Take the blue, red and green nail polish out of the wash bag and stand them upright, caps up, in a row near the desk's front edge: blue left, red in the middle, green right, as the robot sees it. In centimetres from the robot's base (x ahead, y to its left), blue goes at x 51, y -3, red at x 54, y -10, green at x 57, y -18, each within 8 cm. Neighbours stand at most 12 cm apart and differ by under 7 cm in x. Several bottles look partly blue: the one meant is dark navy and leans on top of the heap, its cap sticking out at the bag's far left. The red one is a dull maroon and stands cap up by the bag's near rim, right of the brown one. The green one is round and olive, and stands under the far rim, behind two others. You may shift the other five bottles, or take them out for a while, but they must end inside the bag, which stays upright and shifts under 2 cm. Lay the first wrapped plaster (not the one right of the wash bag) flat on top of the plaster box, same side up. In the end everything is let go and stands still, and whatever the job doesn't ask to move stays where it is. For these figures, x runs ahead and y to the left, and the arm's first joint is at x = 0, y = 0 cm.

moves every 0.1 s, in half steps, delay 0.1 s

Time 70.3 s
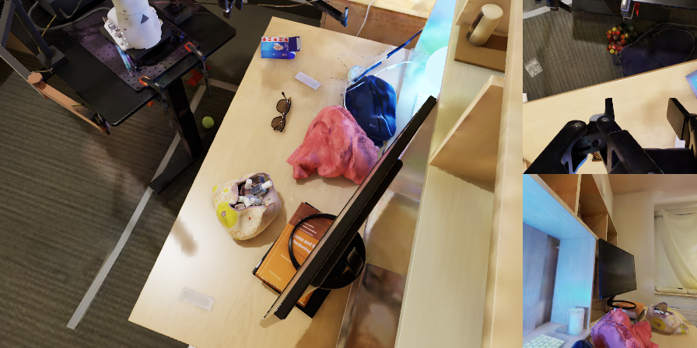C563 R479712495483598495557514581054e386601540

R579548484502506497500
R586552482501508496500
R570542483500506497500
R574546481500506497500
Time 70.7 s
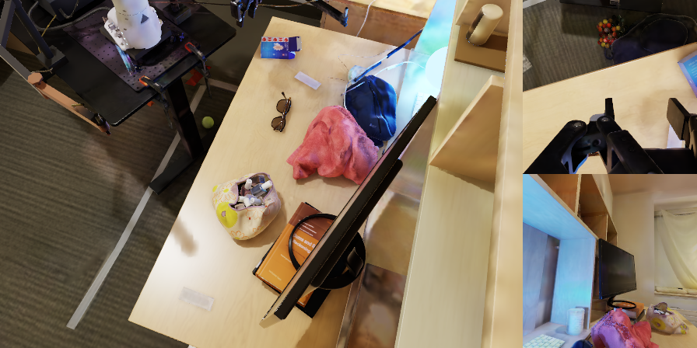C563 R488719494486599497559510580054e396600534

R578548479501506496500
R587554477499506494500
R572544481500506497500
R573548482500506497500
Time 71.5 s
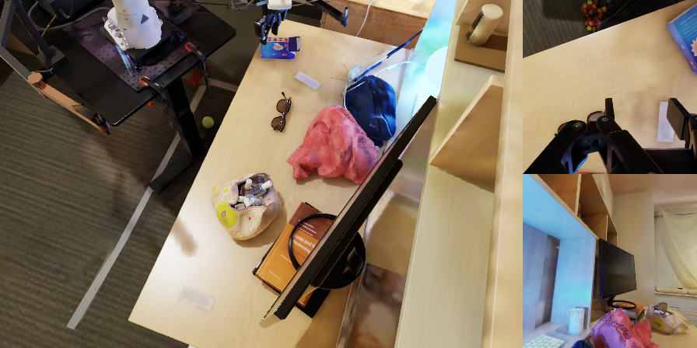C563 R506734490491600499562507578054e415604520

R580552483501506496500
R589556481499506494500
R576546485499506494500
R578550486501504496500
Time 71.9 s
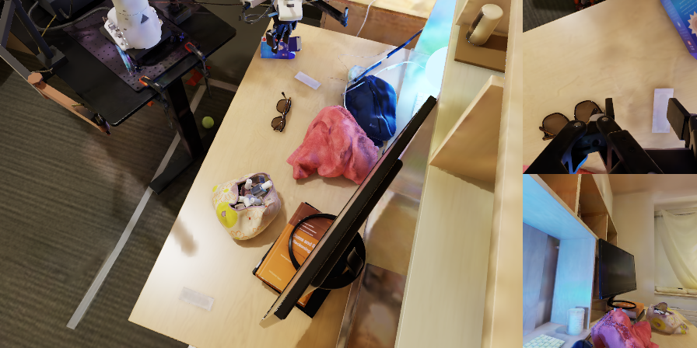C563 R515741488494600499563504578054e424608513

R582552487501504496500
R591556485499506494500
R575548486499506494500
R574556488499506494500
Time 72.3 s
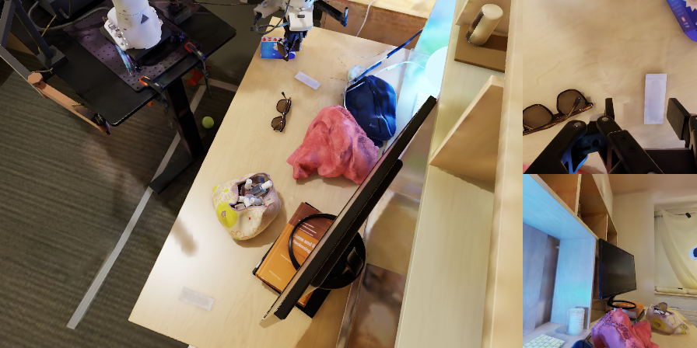C563 R525748487497600501564502577054e432614507

R571558488498504496500
R570558490498504496500
R563550492
R551546495
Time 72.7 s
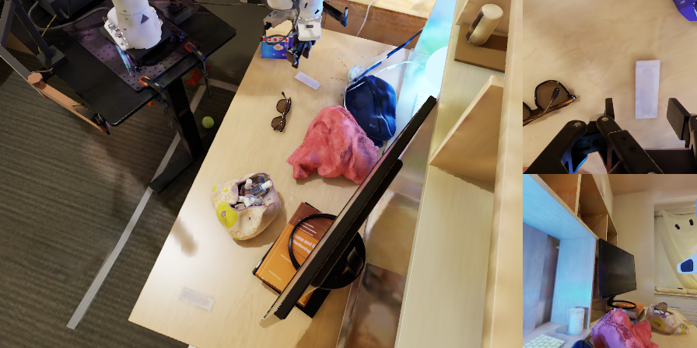C563 R533756487499600502565499576054e439620503

R541540498
R533534499
R530528500496504499500
R526524499496504499500
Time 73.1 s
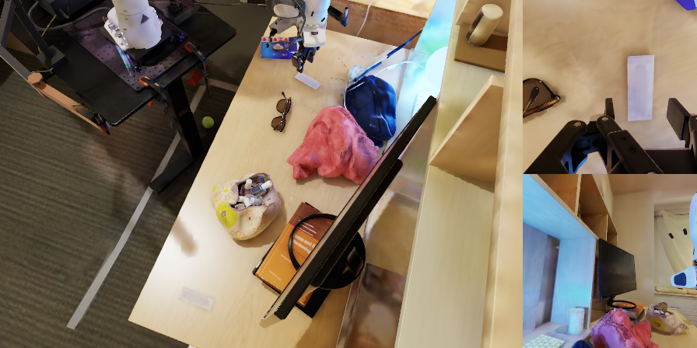C563 R537762488499600502565499576054e444625501

R524520498494502498500
R522518497
R521518496
R521516496
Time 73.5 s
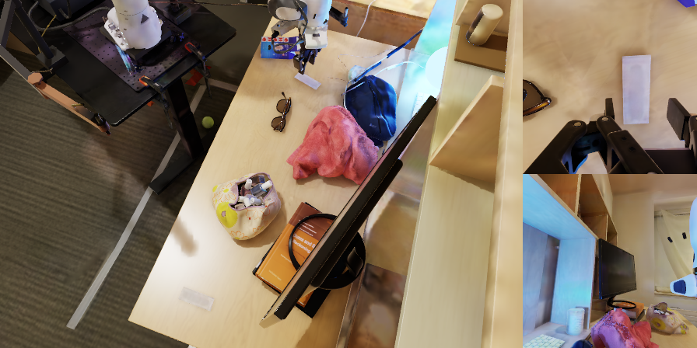C563 R538765489499600502565499576054e446627501

R519512494
R516506492
R514504491
R514500491
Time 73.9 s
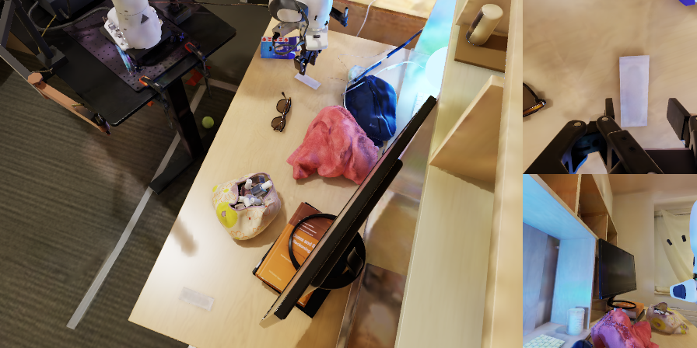C563 R539767490500600502565499576054e447629501

R514500491
R514500491
R512500494
R508502496
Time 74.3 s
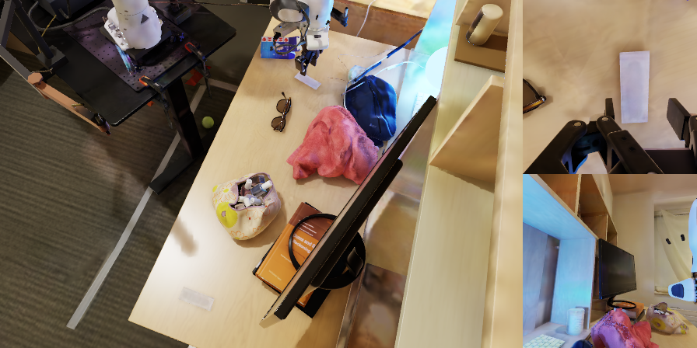C563 R540767489500600500565500576054e447629501

R504502498
hold
hold
hold
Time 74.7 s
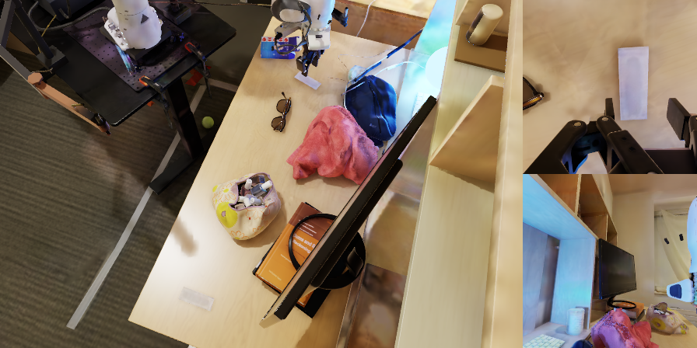C563 R541767489500600500566500575054e448630502

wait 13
R497504500
R496510502
R496516502502498501500
R496522502
R498526503502496501500
R499528502
R502528501500494500500
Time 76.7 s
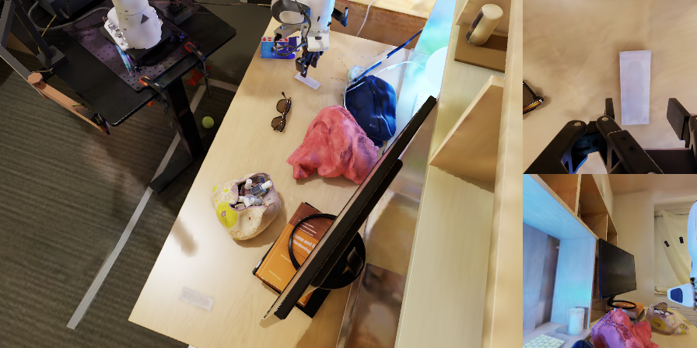C563 R540769489499600500565501576054e449630501

R506526499500494497500
R510526500500494497500
R511526498501494496500
R511528498501494496500
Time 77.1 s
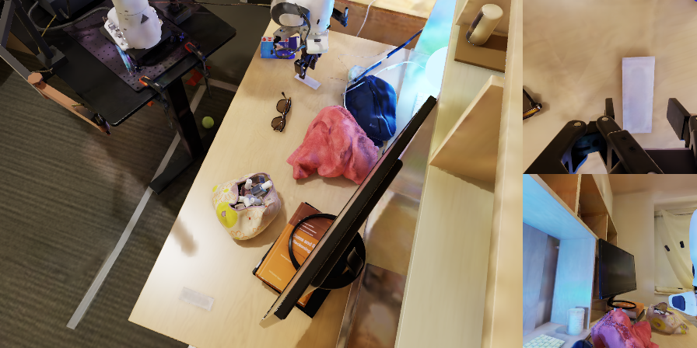C563 R539772489498600500564501577054e450632501

R511528498501494496500
R511530498500492497500
R514526498500494497500
R514524498500494497500
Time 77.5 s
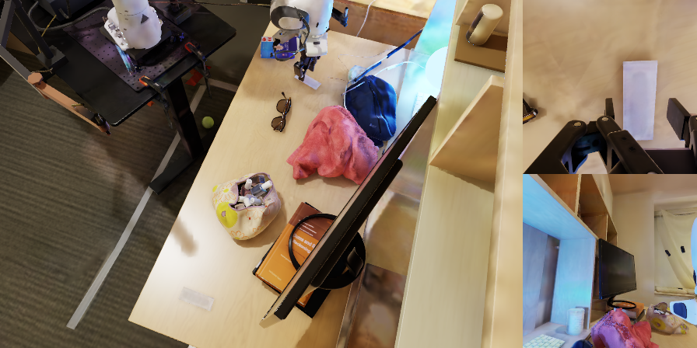C563 R539775490498600500564501577054e451633500

R515522496501494496500
R515520496501494496500
R514522495501496496500
R514522495500496497500
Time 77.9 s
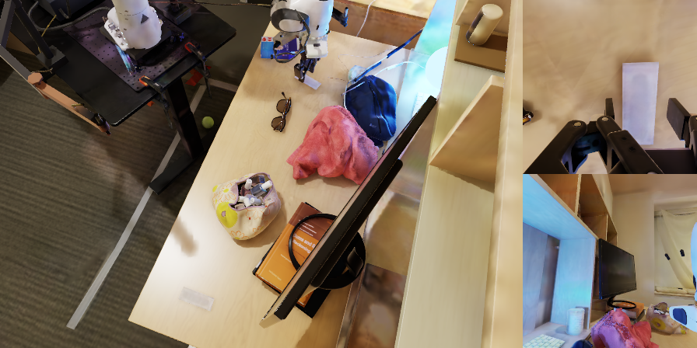C563 R539777490498600500563501577054e452635500

R512522497498496496500
R512522497498494496500
R514522498501496496500
R512522497
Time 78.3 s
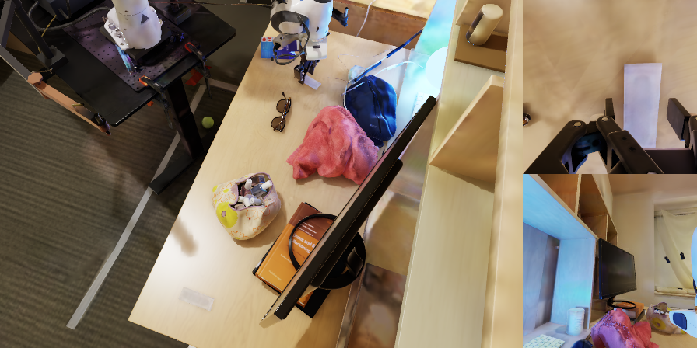C563 R539779490498600500563501578054e452636500

R512522497
R512522497
R512522497
R512522497
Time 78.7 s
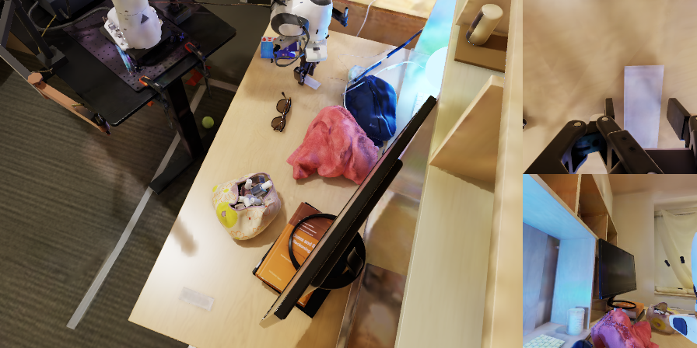C563 R539781490498600500563501578054e453637500

R512524497
R512524497
R500500500500500500500
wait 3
R500502500
hold
R500504500500500500471
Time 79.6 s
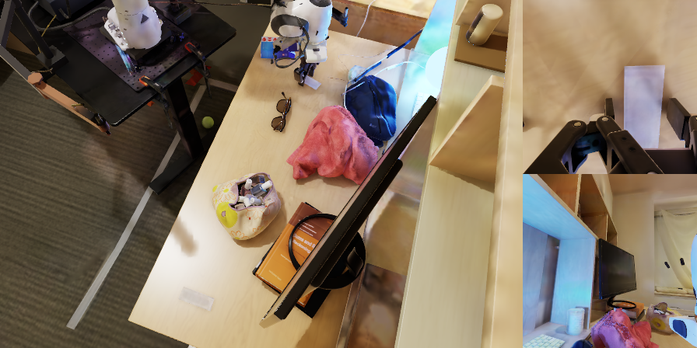C563 R539782490498600500563501578054e453638499

R500504500500500500471
R498504499500500500474
R494508498502502501485
R492508497502502501491
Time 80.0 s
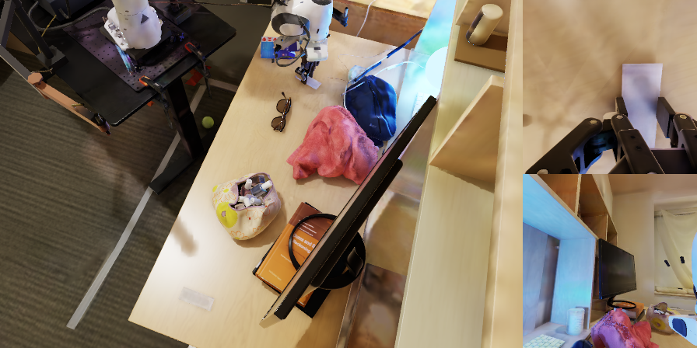C563 R540781490499600500562501578034e454637500

R492508497502502501491
R492508497502500501491
R494508498
R494508498
R494508498
R494508498
R494508498
R494508498
R494508498
R494508498
R494508498
R494508498
R494508498
R494508498
R494500498
R494492498
R493482500
R492472501
R487442510502494501490
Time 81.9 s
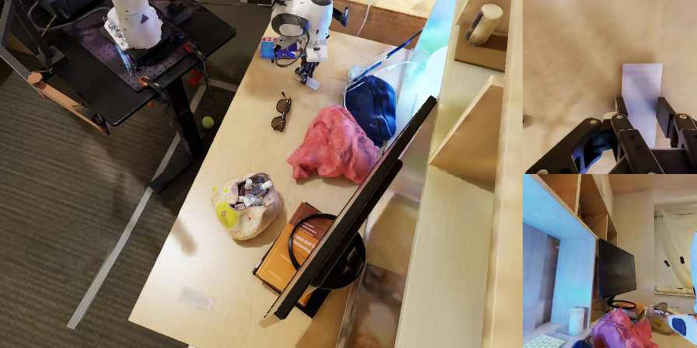C563 R540781490498600500563501577034e453637500

R481412518502490501490
R474390528503486500490
R467376535503484500490
R449386545503476500490
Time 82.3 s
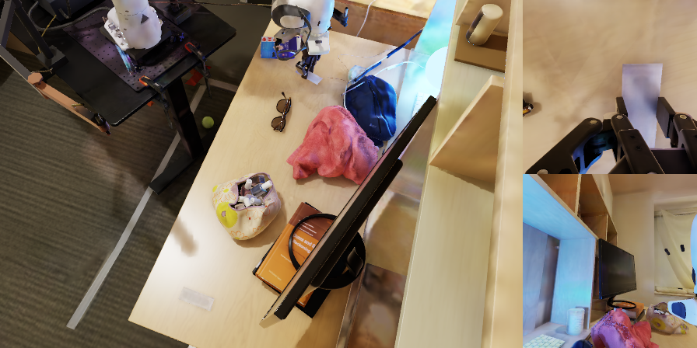C563 R540772491498600500561501579034e450632502

R434402548503470500490
R417432558503460500490
R405454561503452500490
R421472549501462498490
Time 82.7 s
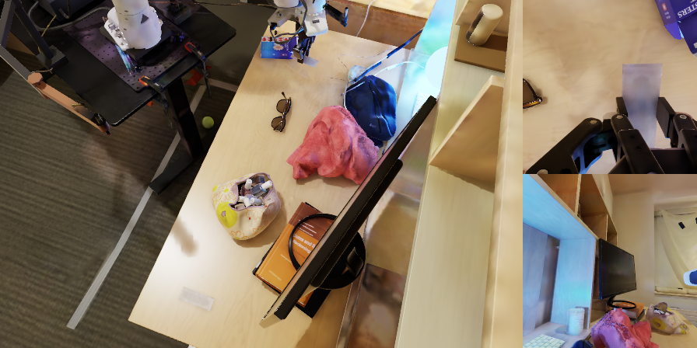C563 R534760498498600500549501587034e442622506

R423478550502460497490
R423482550502456494490
R436482542502462494490
R433484547500460493490
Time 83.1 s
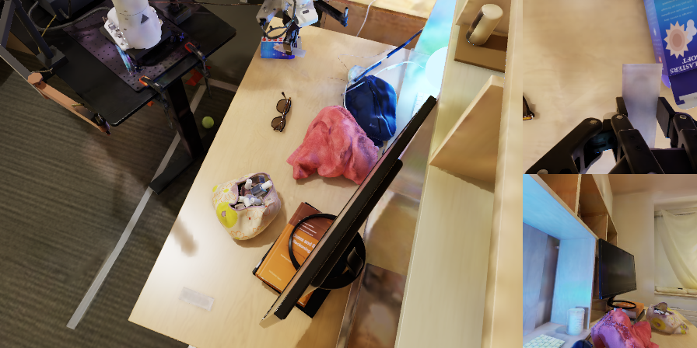C563 R523759505497600500531501595034e436616509

R432482551500456493490
R446484542500462493490
R457490545499472494490
R469496545499480494490
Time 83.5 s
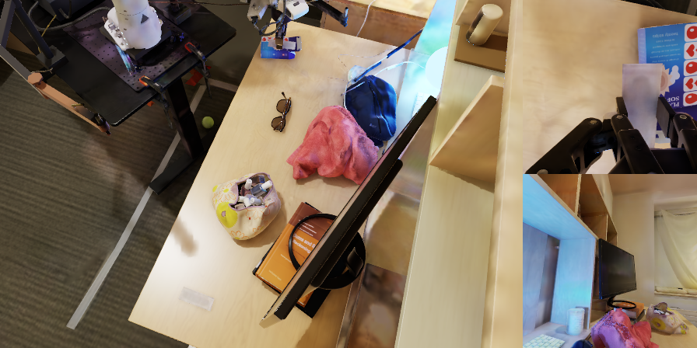C563 R515759512497600501514500599034e432613511

R475502546499484494490
R485500534499488494490
R493500530499490494490
R500500527498492493490
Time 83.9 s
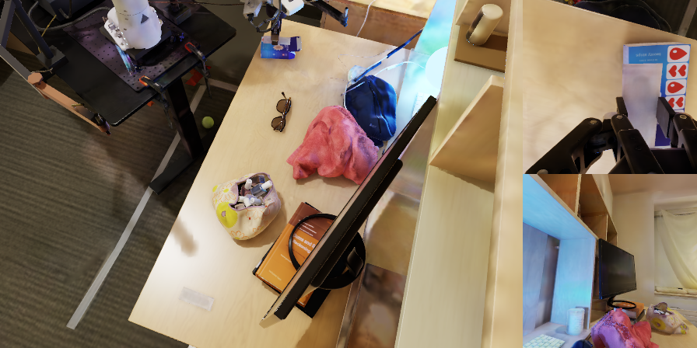C563 R511761518497600501509499600034e431612513

R502502527498494493490
R504504528499496494490
R505504526
R506506525
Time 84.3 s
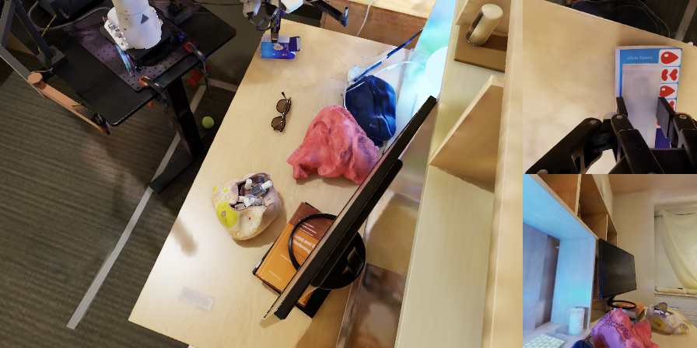C563 R511761521498600501507499600034e431612514

R506508525
R508510523
R507508518
R508506513
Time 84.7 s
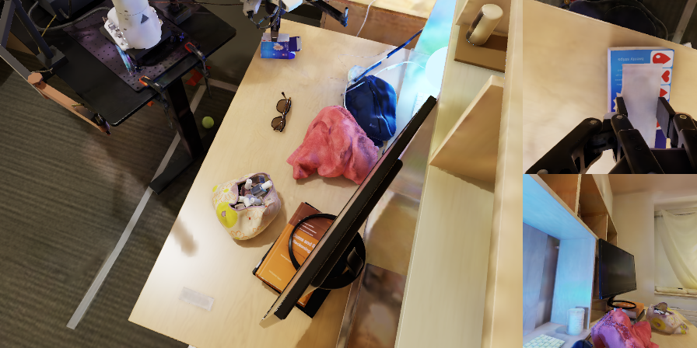C563 R511762523498600501506499600034e432612514

R508502509
R508500506
R508500506
R508500506
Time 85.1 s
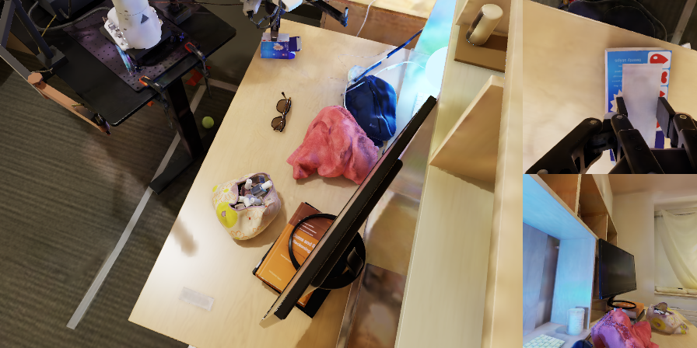C563 R511762524498600501506499600034e433613514

R505500506
R501502506
R499500504
hold
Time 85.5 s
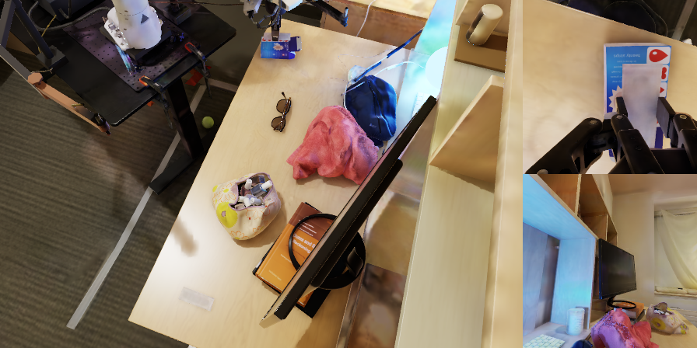C563 R512763524500600501506499600034e433613514

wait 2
R499504502
R499510502
R497516500
R497520500
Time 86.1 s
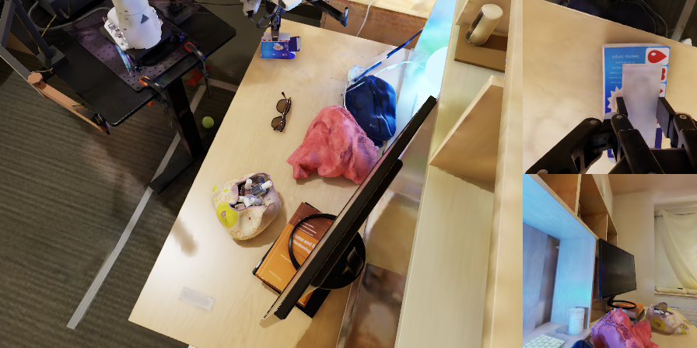C563 R512763525500600501506499600034e433613514

R498522499
R498524496
R499524494
R499524494
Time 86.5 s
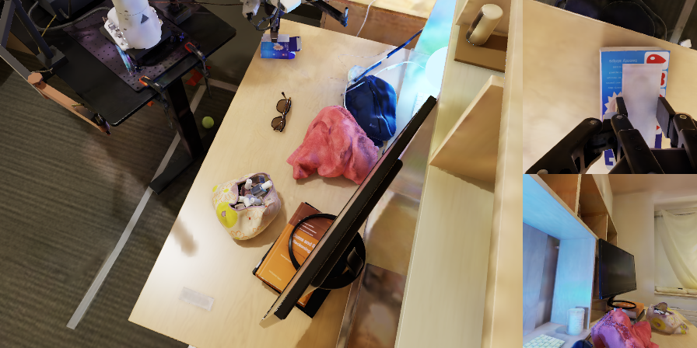C563 R511766526500600501506499600034e435614513

R499524494
R500522493
R502522494
R502520494
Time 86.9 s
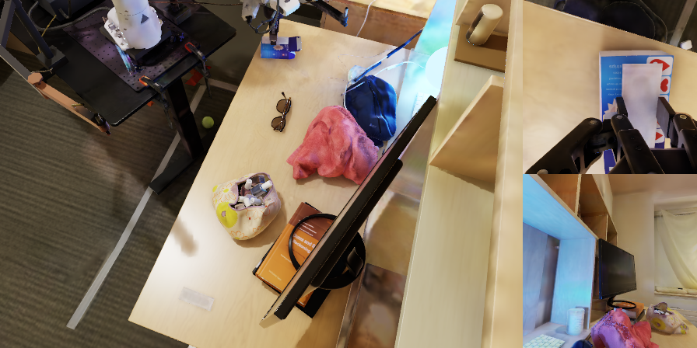C563 R510769526500600501506499600034e437615512

R505518494
R505518494
R506516492
R508516493
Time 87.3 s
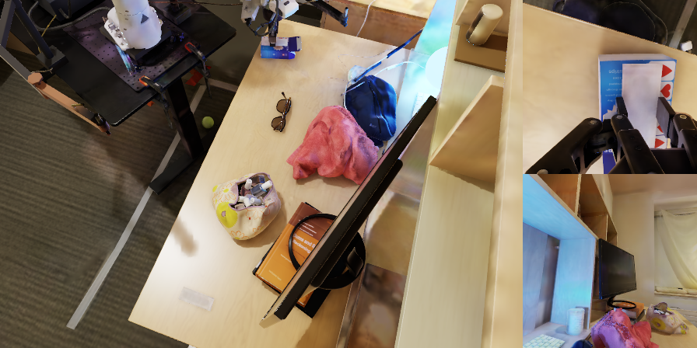C563 R510771526500600502506498600034e438617512

R509516492
R509518492
R500500500
hold
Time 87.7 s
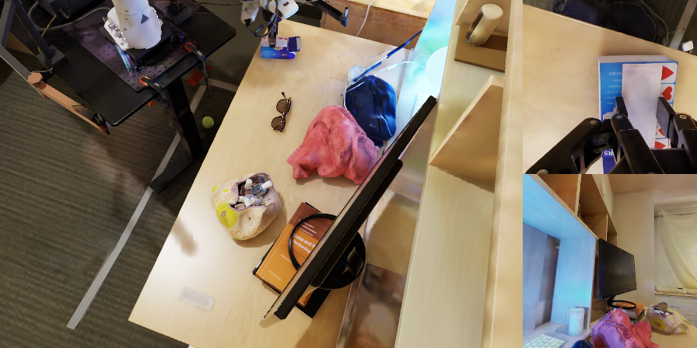C563 R510772526500600501506499600034e439617512

hold
hold
R500500500500500500514
R500500500500500500514
R500500500500500500514
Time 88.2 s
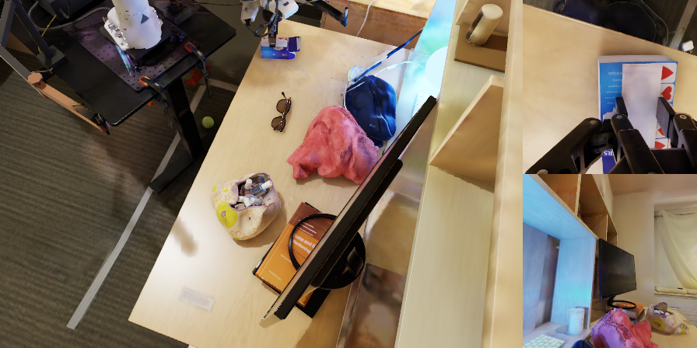C563 R510772526500600501506499600038e439617512

R500500497500500500505
R499500494
R499500494
hold
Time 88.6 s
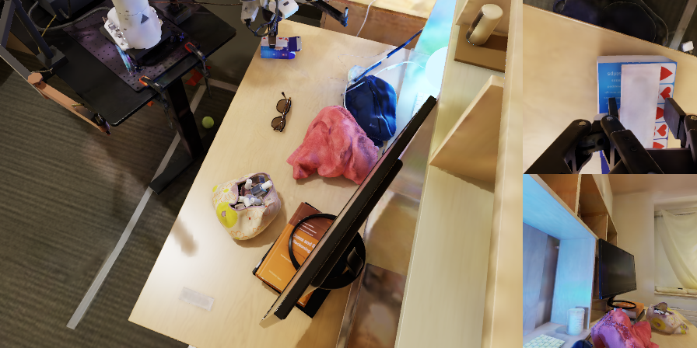C563 R510772526500600501506499600048e439617512

hold
hold
hold
hold
